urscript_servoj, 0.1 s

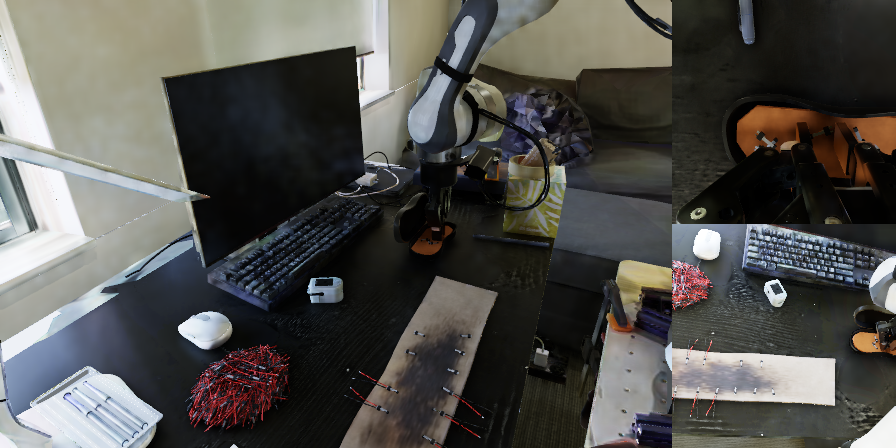R joints -28 31 -1 -125 -1 155 -34, 473 -257 29, -5 0 -100, -15 99 1, 23. Camera 158 611 497, 50 -75 -44, -84 -54 -5
servoj([-0.4804, 0.5490, -0.0094, -2.1899, -0.0254, 2.7105, -0.5921])
rq_move(187)

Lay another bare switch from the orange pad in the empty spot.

servoj([-0.4796, 0.5534, -0.0086, -2.1851, -0.0235, 2.7129, -0.5902])
rq_move(186)
